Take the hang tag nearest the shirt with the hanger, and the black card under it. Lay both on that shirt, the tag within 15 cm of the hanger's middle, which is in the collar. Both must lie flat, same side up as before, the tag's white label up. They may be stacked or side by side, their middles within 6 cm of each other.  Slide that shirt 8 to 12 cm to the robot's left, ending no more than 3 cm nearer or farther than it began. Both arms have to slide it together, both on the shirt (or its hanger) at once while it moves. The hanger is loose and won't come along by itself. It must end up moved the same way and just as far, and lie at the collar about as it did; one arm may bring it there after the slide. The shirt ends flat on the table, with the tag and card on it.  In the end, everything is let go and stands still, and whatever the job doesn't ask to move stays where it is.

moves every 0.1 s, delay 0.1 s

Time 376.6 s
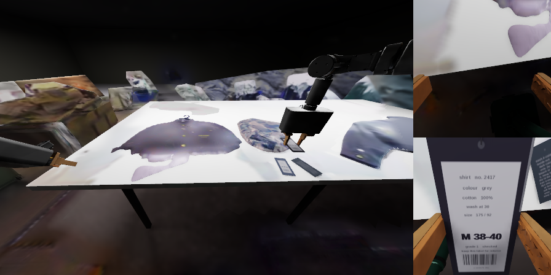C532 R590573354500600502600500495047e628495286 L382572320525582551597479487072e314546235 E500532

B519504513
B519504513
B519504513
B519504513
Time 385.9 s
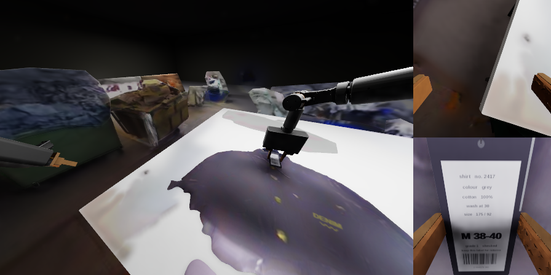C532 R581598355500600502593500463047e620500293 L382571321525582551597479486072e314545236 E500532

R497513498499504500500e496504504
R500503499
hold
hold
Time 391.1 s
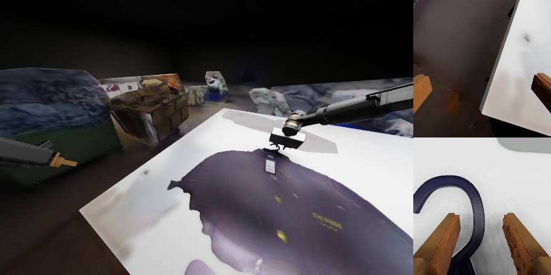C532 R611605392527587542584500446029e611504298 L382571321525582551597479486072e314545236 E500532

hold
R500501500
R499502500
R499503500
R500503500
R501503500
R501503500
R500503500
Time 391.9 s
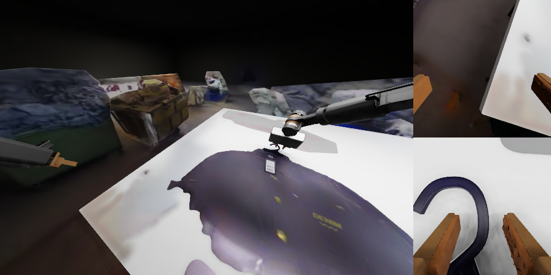C532 R610605392527586543585500447029e611505298 L382571321525582551597479486072e314545236 E500532

R500503500
R500503500
R500503499
R500502499
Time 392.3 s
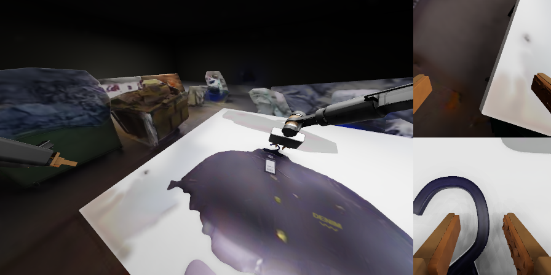C532 R610606393527586543585501447029e611505298 L382571321525582551597479486072e314545236 E500532

R500503500
R500503500
R500503500
R500503500
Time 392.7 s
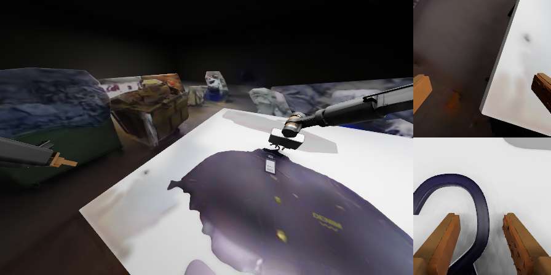C532 R610607392527586543585501447029e611505298 L382571321525582551597479486072e314545236 E500532

R500503500
R500500500
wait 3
R500500500500500500495
R500500500500500500495
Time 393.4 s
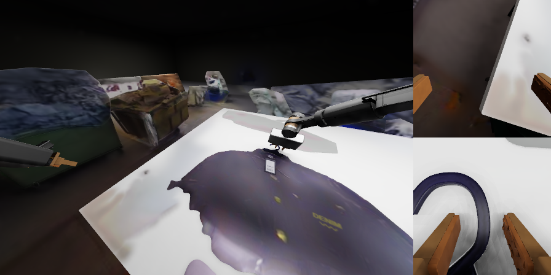C532 R610607393527586543585501447028e611505298 L382571321525582551597479486072e314545236 E500532

R500500500500500500491
R500500500500500500491
R500500500500500500491
R500500500500500500491
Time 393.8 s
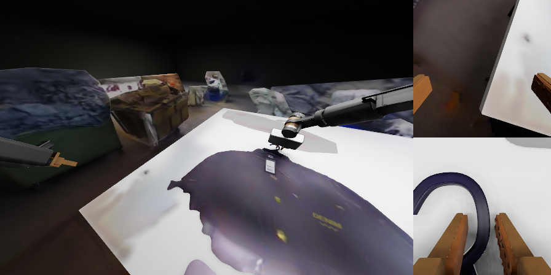C532 R610607393527586543585501447017e611505298 L382571321525582551597479486072e314545236 E500532

R500500500500500500493
R500500500500500500495
R500500500500500500495
R500500500500500500495
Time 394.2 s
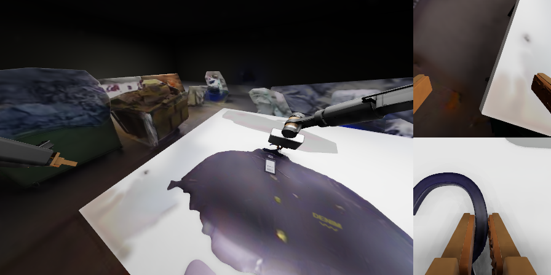C532 R610607393527586543585501447008e611505298 L382571321525582551597479486072e314545236 E500532

R500500500500500500495 L500500502e500499501
R500500500500500500505 L501498505500500501500e502494505
L502496509499500502500e504485510
L504494514497501504500e507477516
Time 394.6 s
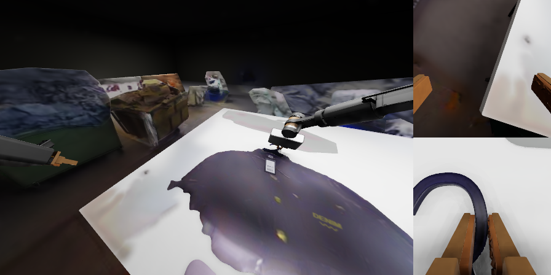C532 R610607393527586543585501447008e611505298 L382571322525582551597479487072e314543238 E500532

L506494519496501505500e511472522
L510493523497502505500e515469526
L515493526497502506500e520466531
L521493530496502507500e527463537
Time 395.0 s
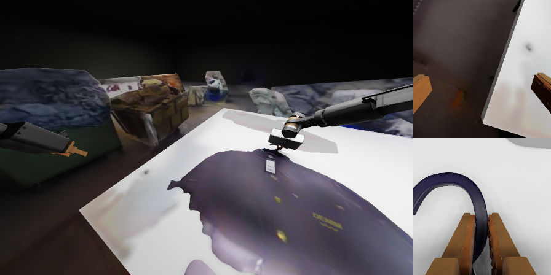C532 R610607393527586543585500447008e611505298 L385567331520586547598485486072e320531247 E500532

L528495533495504508500e534463542
L536497534496505508500e541465545
L543500535496505507500e547470546
L552504535496506507500e555474548
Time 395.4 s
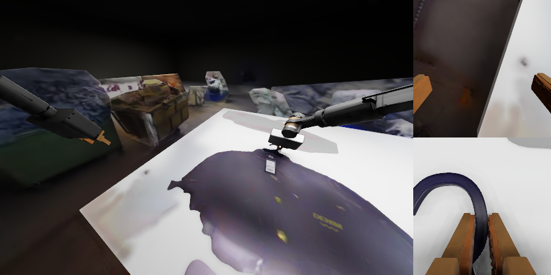C533 R611614393527586543585500447008e611512299 L398572346513590541598494481072e335524265 E500532

L562509532496507507500e562480548
L569514527496507507500e568487546
L575518524497508506500e572494543
L581523518497509505500e575501538
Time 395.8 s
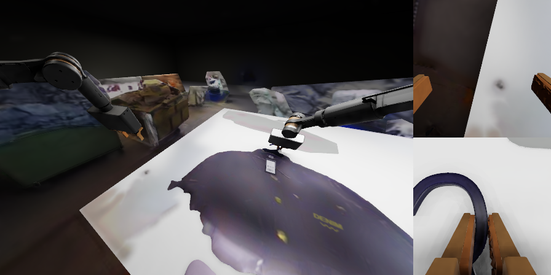C532 R611614393527586543585501447008e611512299 L425576360508594535596502472072e361516285 E500532

L585529510496509504500e577507533
L586531502496510503500e577512526
L585533494496510503500e573517519
L584534488497510502500e572521513
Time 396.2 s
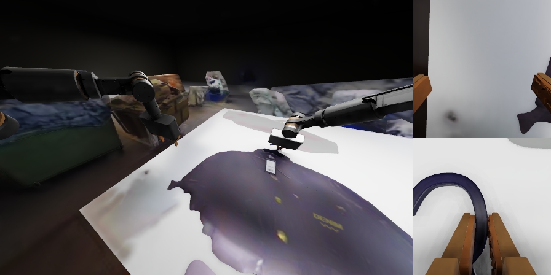C532 R611614393527586543585501447008e611512299 L461587364508596528591505459072e393519298 E500532

L581535481497509501500e566522507
L575534475497509500500e561523501
L568532473496508500500e555523497
L558528472497507500500e548521494
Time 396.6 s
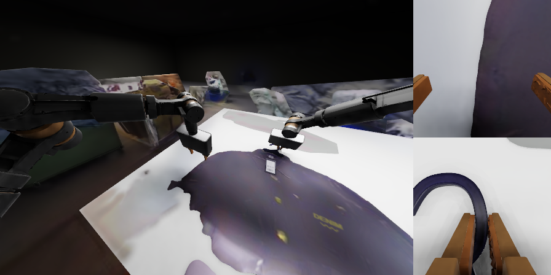C532 R611614393527586543585501447008e611512299 L491600358510597524586504448072e418527301 E500532

L549522475498506499500e538518493
L539518477498505499500e531515493
L528514482498504500500e522511494
L515508490e513507496
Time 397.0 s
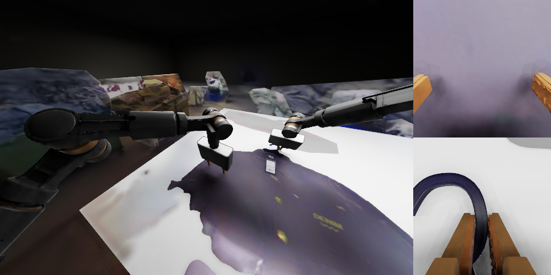C532 R611614393527586543585501447008e611512299 L513610347513597518580501440072e435535299 E500532

L506503496e504502499
hold
hold
hold
